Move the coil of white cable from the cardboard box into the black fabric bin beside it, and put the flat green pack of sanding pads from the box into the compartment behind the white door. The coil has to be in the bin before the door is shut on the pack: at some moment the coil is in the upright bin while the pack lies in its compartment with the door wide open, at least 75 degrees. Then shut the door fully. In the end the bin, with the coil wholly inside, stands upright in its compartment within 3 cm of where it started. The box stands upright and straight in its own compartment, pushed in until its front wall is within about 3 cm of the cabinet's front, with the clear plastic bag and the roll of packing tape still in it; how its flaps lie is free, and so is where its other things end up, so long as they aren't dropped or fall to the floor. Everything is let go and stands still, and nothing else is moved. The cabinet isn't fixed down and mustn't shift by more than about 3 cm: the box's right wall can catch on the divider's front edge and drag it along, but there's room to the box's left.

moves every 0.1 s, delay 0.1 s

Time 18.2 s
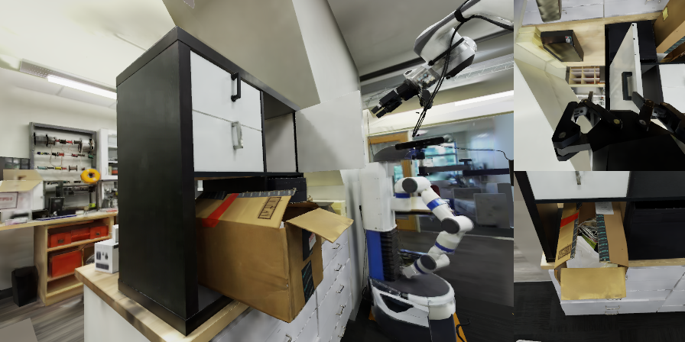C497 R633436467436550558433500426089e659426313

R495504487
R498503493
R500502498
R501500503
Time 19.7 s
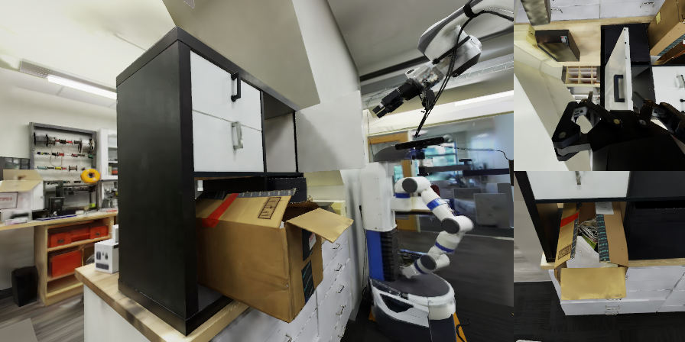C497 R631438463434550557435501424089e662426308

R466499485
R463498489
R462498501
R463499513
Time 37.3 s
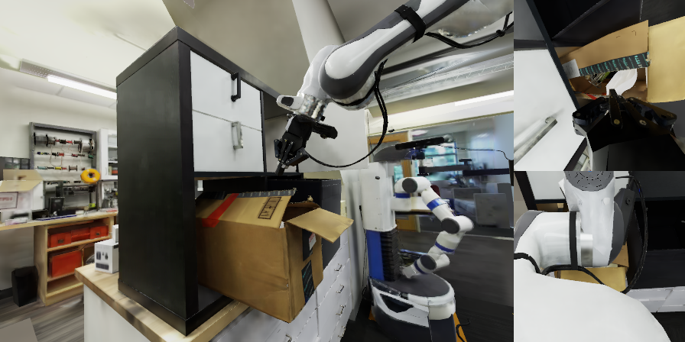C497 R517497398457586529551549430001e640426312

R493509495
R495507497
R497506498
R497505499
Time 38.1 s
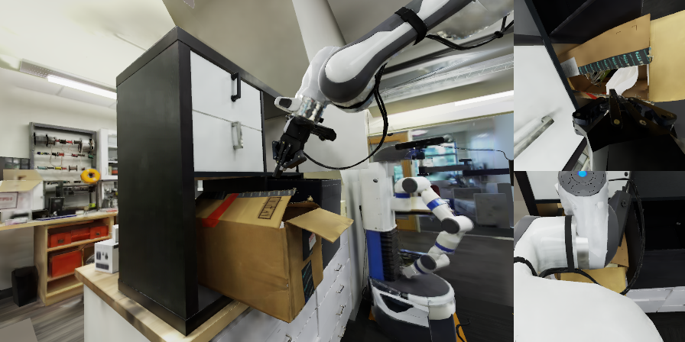C497 R515499397457585530551550430001e639426312

R500502501
R501500502
R501499502
hold
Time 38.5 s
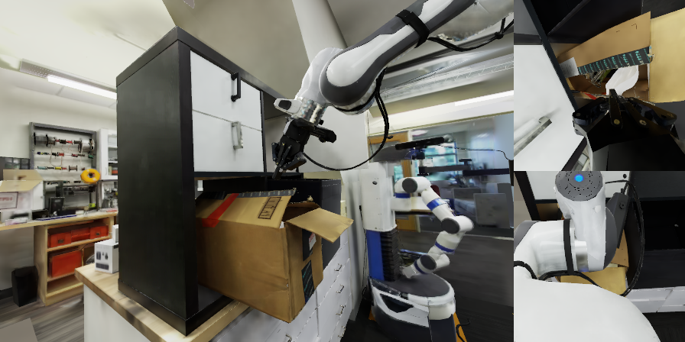C497 R515500397457585531550551430001e639426312

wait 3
R490507508498499500500
R481515516497499500500
R476518520496499501500
R467523524495499501500
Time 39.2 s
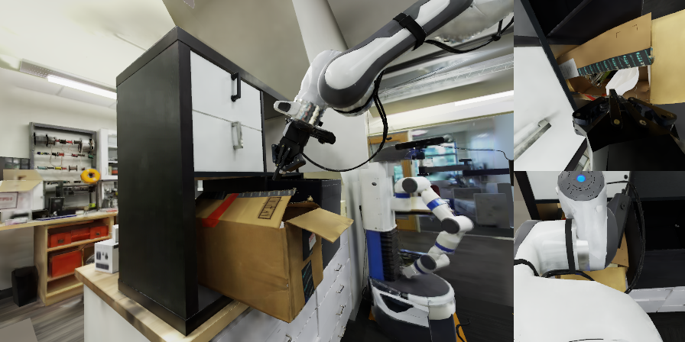C497 R515502398458585530550550429001e637427313

R461525527494499502500
R463522525495498502500
R463524526495498502500
R463526526495498502500
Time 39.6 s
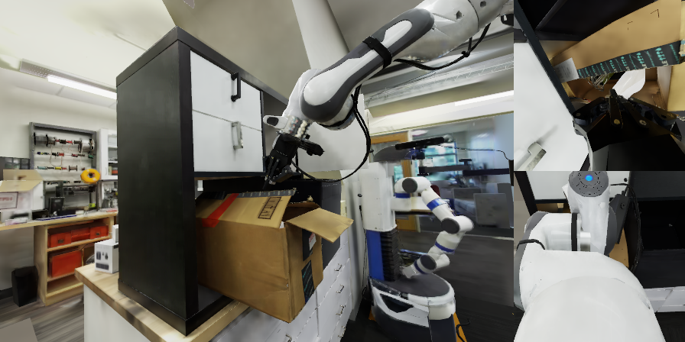C497 R507509404457586527550547427001e628430320

R472518520496498502500
R474520519496498502500
R475522518496498502500
R475525516495498502500
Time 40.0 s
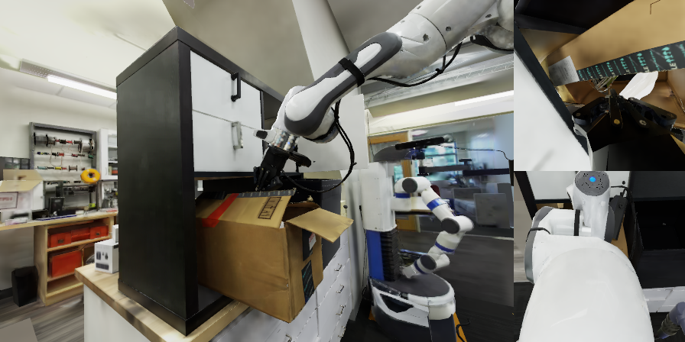C497 R500517409458587525550545426001e619435326

R475528515495499502500
R478529511495499502500
R482528507496498502500
R487519497496501498500
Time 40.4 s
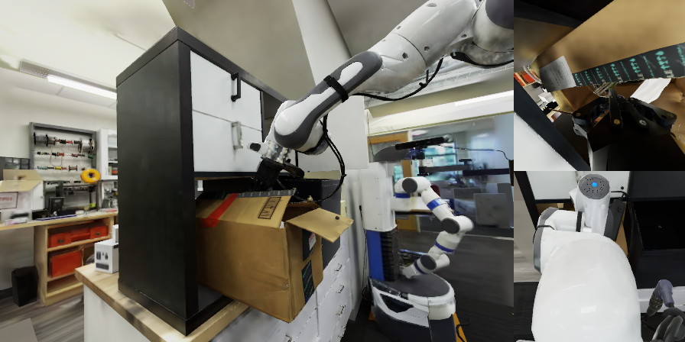C497 R496525412458588522550543425001e613439329

R492511488496503495500
R497502482497505492500
R502498479498506489500
R508497480499505488500
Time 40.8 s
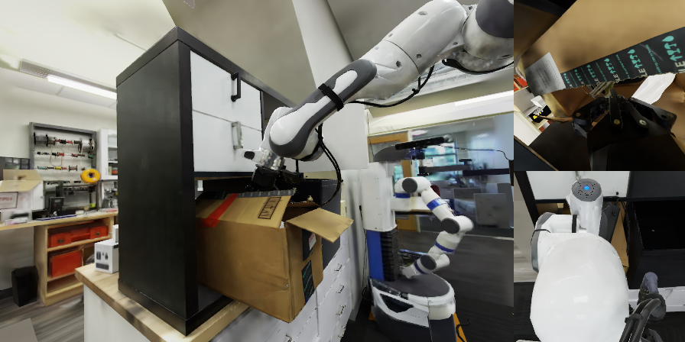C497 R493531409464591522550538423001e609441330

R513496482499504488500
R517494482498503488500
R520494479498502488500
R521491478498500488500
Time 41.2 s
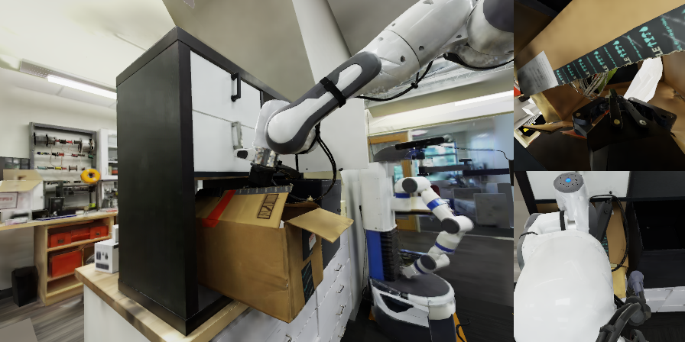C497 R495531405474594524551534421001e608441328

R522489478498499489500
R523488478497499489500
R524488478497499490500
R524487478497499491500
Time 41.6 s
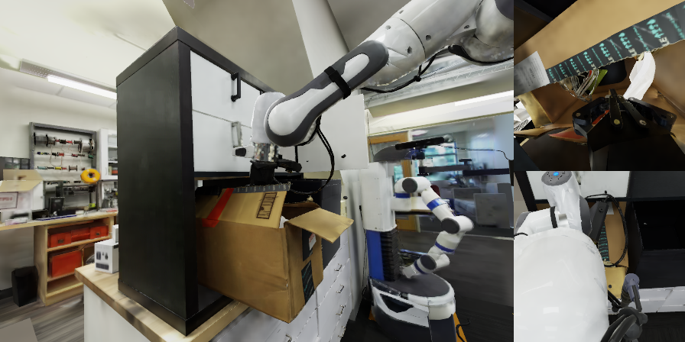C497 R500530400485596523555527421001e610439325

R523487478497499491500
R524487478497499492500
R524487477497498493500
R524488477497498494500
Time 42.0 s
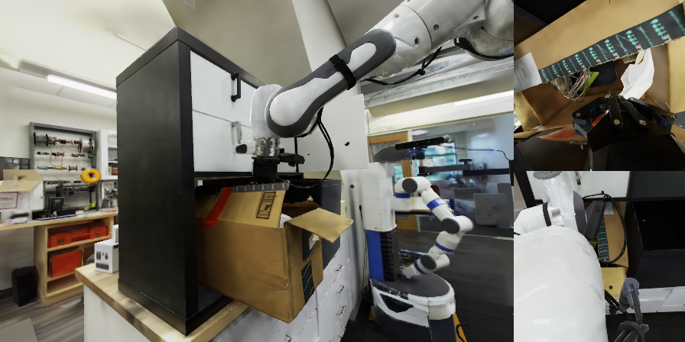C497 R505527395493597522558522422001e611438323

R524490477497497495500
R524491476496497495500
R525492476496496496500
R521494479497496496500
